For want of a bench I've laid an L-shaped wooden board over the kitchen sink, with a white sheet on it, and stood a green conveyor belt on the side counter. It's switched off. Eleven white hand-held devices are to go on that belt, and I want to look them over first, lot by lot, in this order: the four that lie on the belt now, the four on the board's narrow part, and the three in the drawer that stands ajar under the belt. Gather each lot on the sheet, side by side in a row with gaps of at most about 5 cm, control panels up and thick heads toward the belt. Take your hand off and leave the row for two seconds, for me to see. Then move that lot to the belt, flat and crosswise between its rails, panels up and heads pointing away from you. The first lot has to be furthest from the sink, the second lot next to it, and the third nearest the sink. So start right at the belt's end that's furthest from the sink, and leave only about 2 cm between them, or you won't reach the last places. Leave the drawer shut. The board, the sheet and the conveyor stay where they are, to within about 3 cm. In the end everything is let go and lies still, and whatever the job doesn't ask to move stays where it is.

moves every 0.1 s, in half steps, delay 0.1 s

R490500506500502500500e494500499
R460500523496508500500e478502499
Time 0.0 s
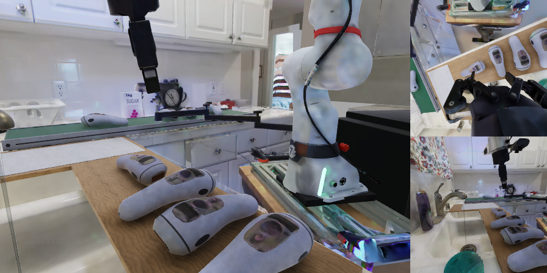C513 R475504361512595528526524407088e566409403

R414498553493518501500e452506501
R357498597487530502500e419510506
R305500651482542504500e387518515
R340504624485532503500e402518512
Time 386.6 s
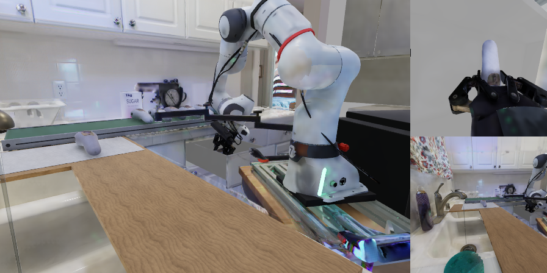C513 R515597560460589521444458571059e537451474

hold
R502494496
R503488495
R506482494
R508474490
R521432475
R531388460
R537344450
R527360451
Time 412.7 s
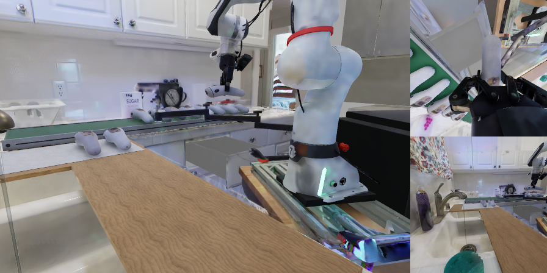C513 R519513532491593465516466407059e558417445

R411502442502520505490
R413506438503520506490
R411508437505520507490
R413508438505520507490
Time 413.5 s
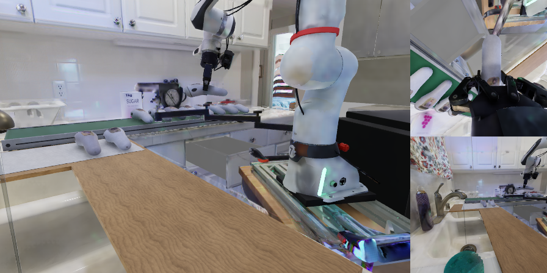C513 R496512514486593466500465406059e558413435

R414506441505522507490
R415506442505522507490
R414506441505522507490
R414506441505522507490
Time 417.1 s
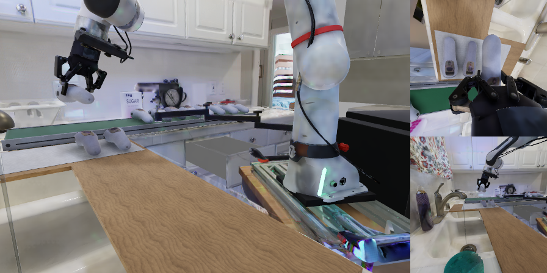C513 R399512434469595490433472431059e532420421

R403566465500518504490
R411578476500518504490
R424594488502518505490
R437604497501518507490
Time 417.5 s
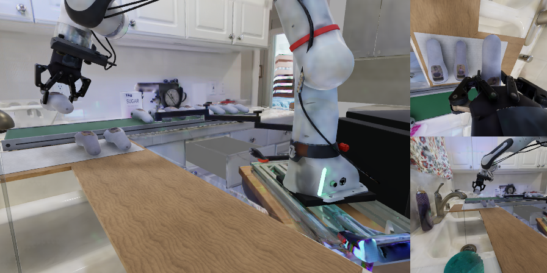C513 R389519427469595493428472437059e524425420

R450606504501518507490
R458604509502512505490
R465594510502508505490
R468582508502504505490
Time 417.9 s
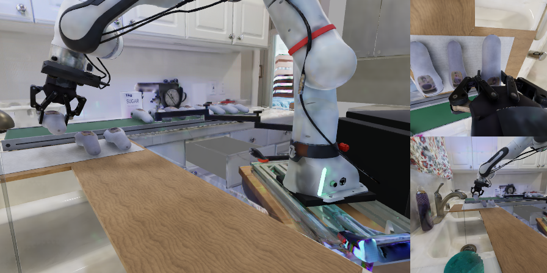C513 R385534427469595496423472442059e517431420

R469570506501502507490
R472554505501502507490
R473546503501502507490
R476540503
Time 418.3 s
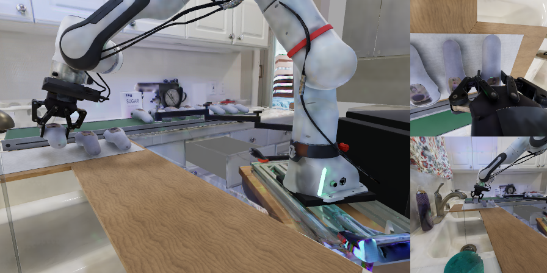C513 R384543428469595496423472443059e513435421

R476536503
R476536503
R478534502
R478534502
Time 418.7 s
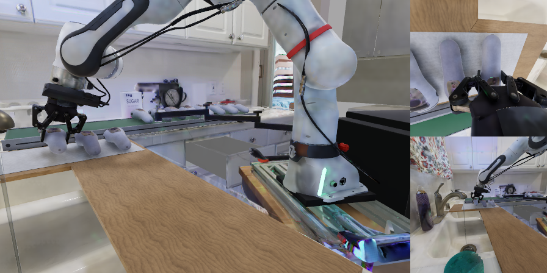C513 R384546429469595496422472444059e512437421

R478534502
R478530502
R478524502
R479520500
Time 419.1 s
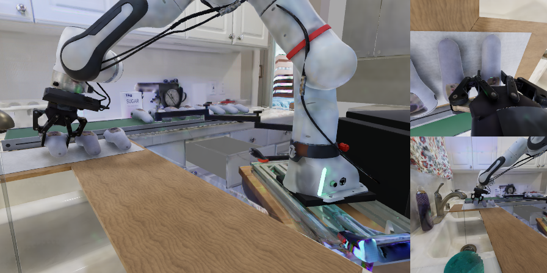C513 R384549429469595496422472444059e510438421

R479516500
R481514501
R484514500500500504517
R488512500501500503517
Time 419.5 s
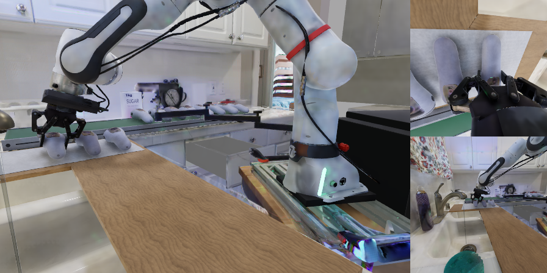C513 R382550429467594496423471444059e510439421

R493506501500500500517
R500502500500498500510
R504504500
R507506499
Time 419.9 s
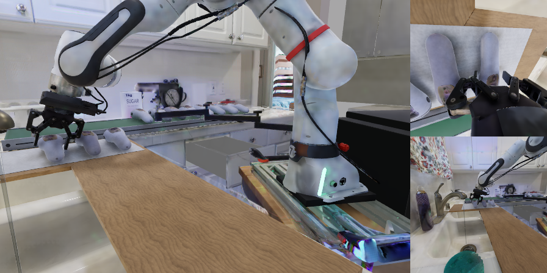C513 R380550429465594497423470444076e509440421

R507506499
R507504499
R507502499
R506500501
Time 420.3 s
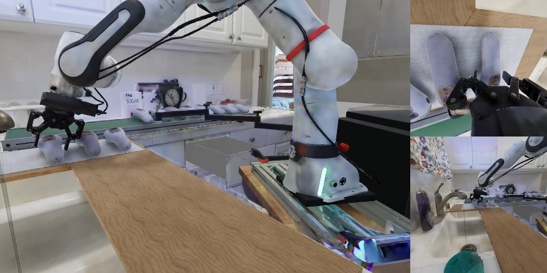C513 R380551429466594497423470444076e508440421

R504500500
R504500500
R504500500
R504500500
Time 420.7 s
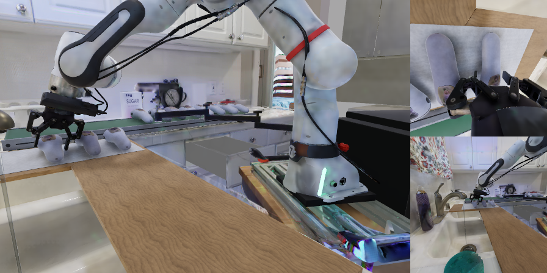C513 R380551429466594497424470443076e508440422

R504500500
R504498500
R504498497
R504498497
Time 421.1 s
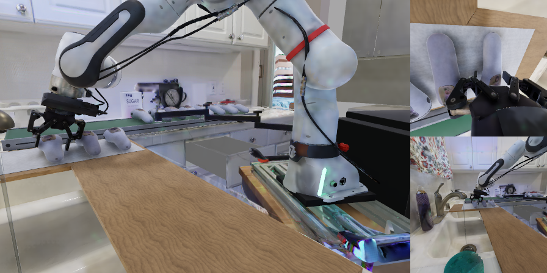C513 R381551429466594496423470443076e509440422

R502498496
R502496496
R502496496
R503496499
R503496499
hold
R506484501
R511470501
R520438504
R529408505
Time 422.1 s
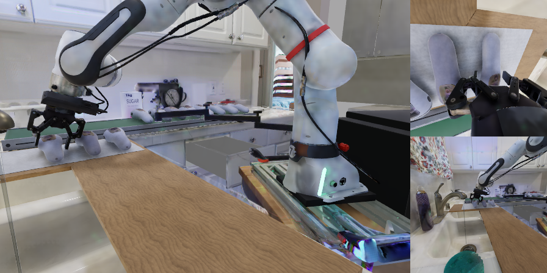C513 R381549429466594496424470443076e510439422

R531396501509502491500
R529394498518502485500
R520402493528504479500
R508410490533506477500
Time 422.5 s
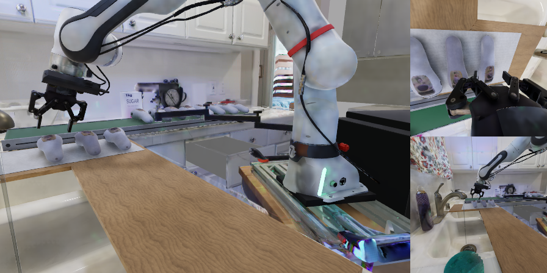C513 R385535430470595499423476441076e515433420

R492416486536506476500
R481422489538508477500
R474448497528508486500
R469474503519508494500
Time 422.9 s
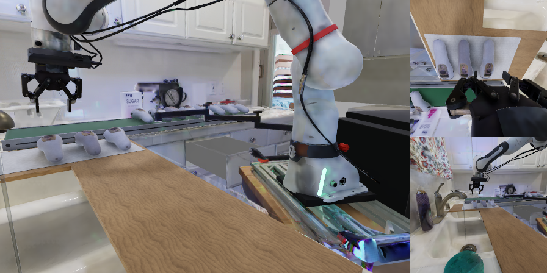C513 R388520426484597516421497439076e517431414

R467500509512506500500
R471514516509506500500
R472516514506506501500
R475510509506504501500
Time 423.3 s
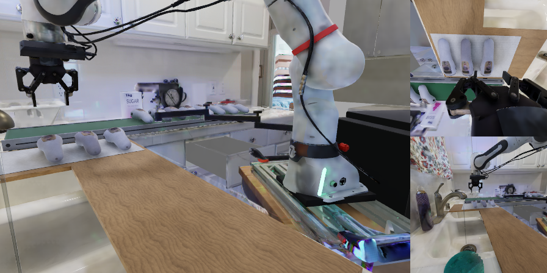C513 R387519427486597518420500439076e515432412

R476506503505504503500
R482500499
R489496496
R496494498
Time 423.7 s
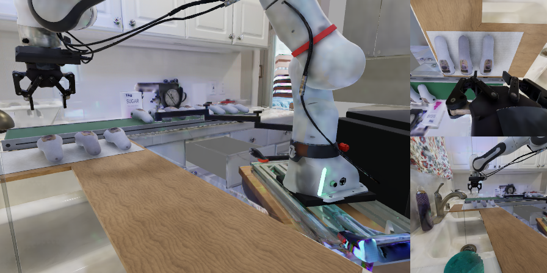C513 R384521427485597521420500441076e513434412

R502494501
R504496505
R505498503
R506500501
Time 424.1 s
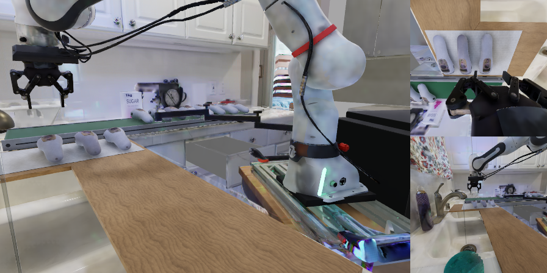C513 R384520427485596521419500441076e512435412

R505500498
R505500498
R505500498
R505500498
R505500498
R505500498
R505500498
R505500498
R505498498
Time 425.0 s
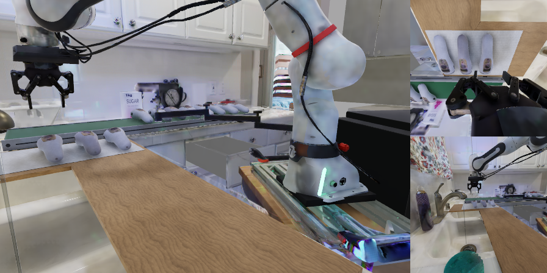C513 R384520428485597521419500441076e513435412

R504496497
R501496498
hold
hold
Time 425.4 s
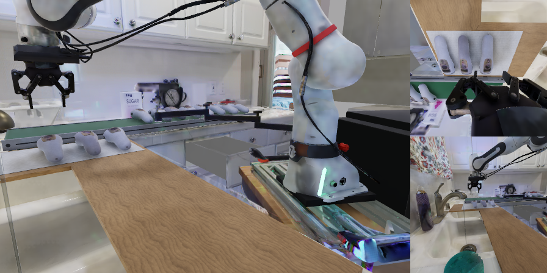C513 R384519427485597521419500441076e513434412

hold
hold
hold
hold
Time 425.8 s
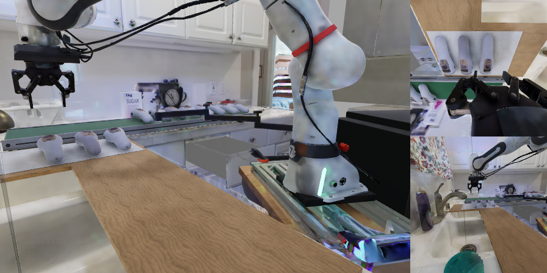C513 R385520427485597521419500441076e513434412

hold
hold
hold
hold
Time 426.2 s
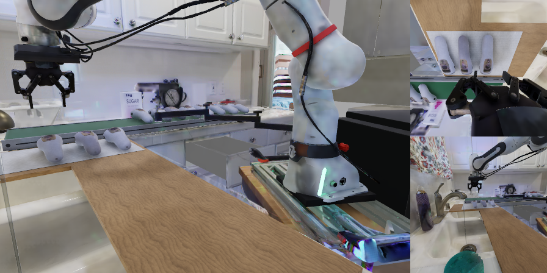C513 R385520427485597521419500441076e513434412

hold
hold
hold
hold
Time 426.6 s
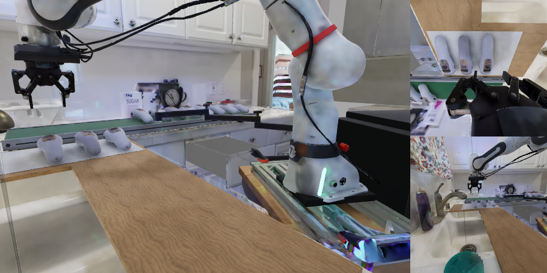C513 R385520427485597521419500441076e513434412

hold
R495520497506498497500e484516496
R485562494520498488500e457550488
R477602492533498482500e432586478
R473612492536502481500e425600475
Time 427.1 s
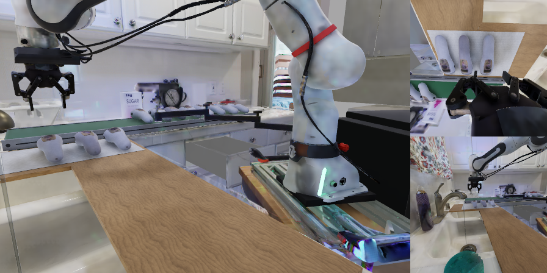C513 R385524427488596526421507439076e511437411

R469586494526504489500e436586479
R470548500518506496500
R478512506512506500500
R485490510509508500500
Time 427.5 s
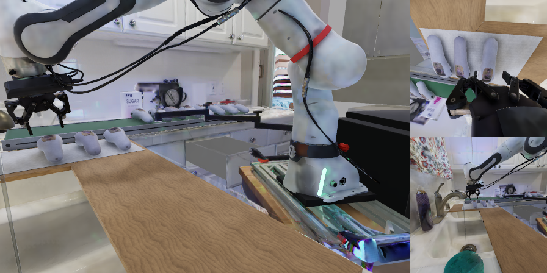C513 R383536425492594534423516439076e505445409

R491484509507508499500
R492490507507506499500
R493498505506504501500
R495506502
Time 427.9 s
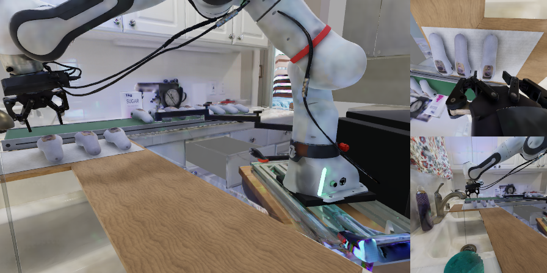C513 R382534426493593536421517441076e504446409

R498510499
R500506500
hold
R501496503
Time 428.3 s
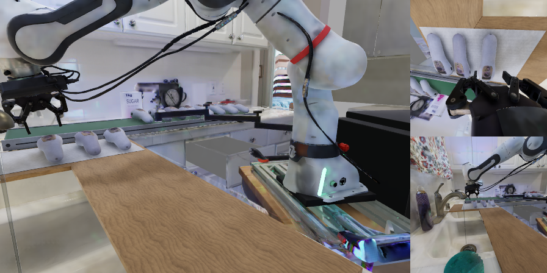C513 R381535426493592538421518442076e503447408

R501494503
R502496501
hold
hold
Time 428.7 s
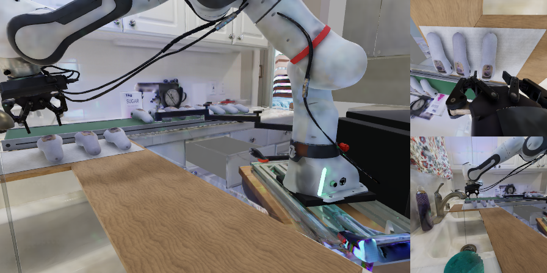C513 R381535426493592538421518442076e503447408

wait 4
R504514502
R503530506
R503546511
R501558514
R495564518
R492568518
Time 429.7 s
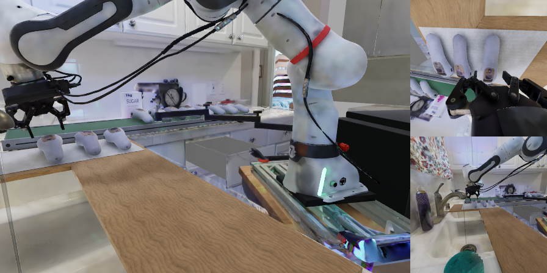C513 R383540427495592538421519442076e503448408

R491568520
R491566520
R490556518
R490546515
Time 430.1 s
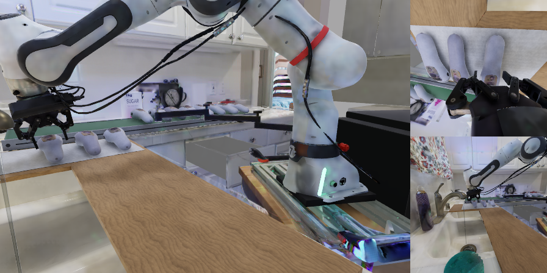C513 R383548429495592538421520441076e501451409

R490530510
R489518508
R493510505
R495508504
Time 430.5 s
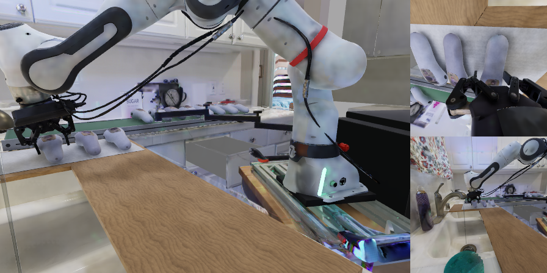C513 R383551430495593538421520441076e500452409

R495508504500502504460
R495508504500502504460
R495506504500502504460
R497508505500502504460
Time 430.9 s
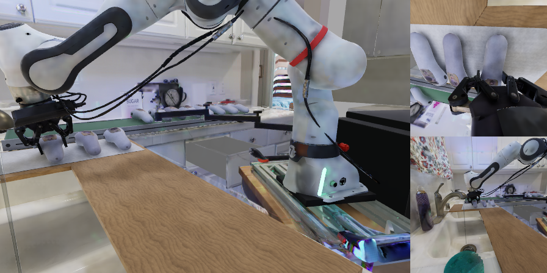C513 R383551430495592538421519441061e500452409

R497508505498502504460
R497508505498502504460
R498508504498500504460
R498508504
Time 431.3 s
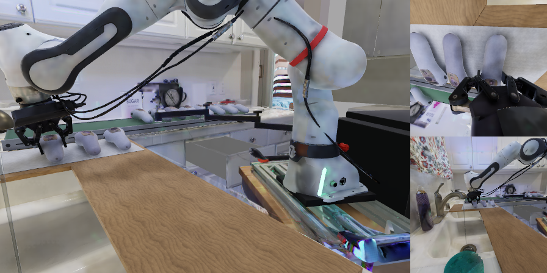C513 R382551431494592538421518442059e500452410

R499506502
R499506502
R499506502
R498494499
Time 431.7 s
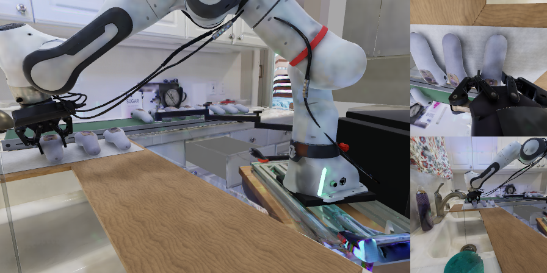C513 R382551431493592538421518442059e501451410

R496482498
R505438503
R514394508
R515396506
R521414500
R523444495498498495490
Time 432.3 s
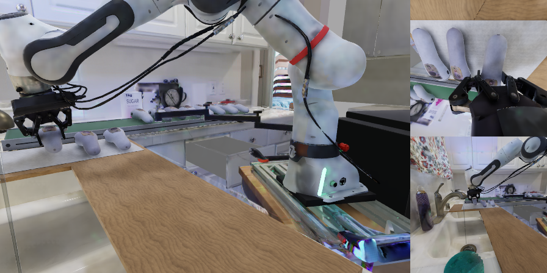C513 R381543433491592538419515443059e502449410

R524470490499496493490
R519482490499496493490
R516484491499496493490
R513480493499496493490
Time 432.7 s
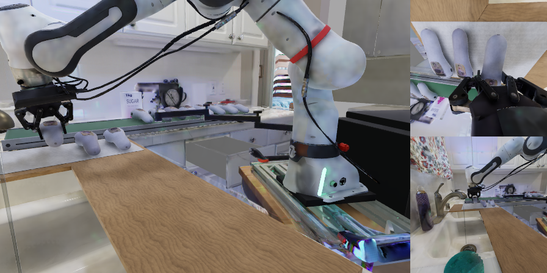C513 R383541432492592537420516443059e504446410

R509480496
R504484497
R500494500
hold
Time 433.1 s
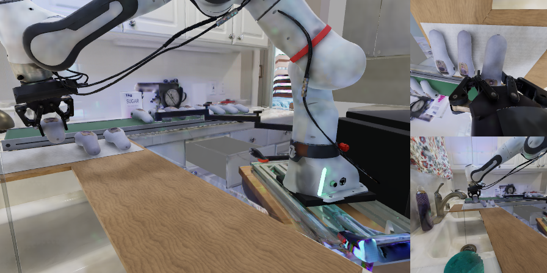C513 R384538432493592538421518441059e505444410

R498508499
R496508498
R496508498
R496506498
R496506500
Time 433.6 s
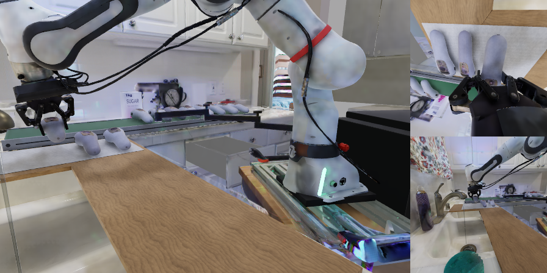C513 R385537432493593537421518441059e505444410

R496504500
R496504500
R494504499
R494502499
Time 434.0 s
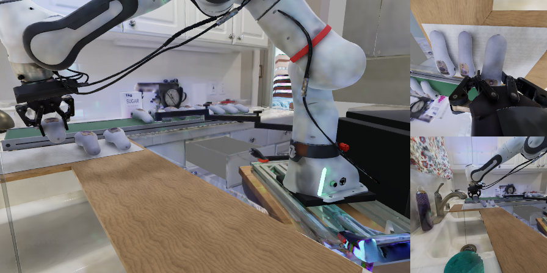C513 R385538432494593537421518442059e505444410

R494500499
R493498501
R493498501
R494498499
R496500500
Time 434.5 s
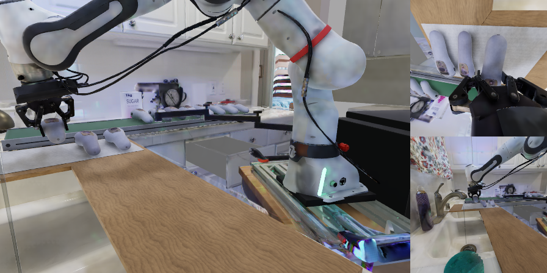C513 R384538432494593537421518442059e505445410

hold
hold
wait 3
R511476534498500504490
R521454569496500507490
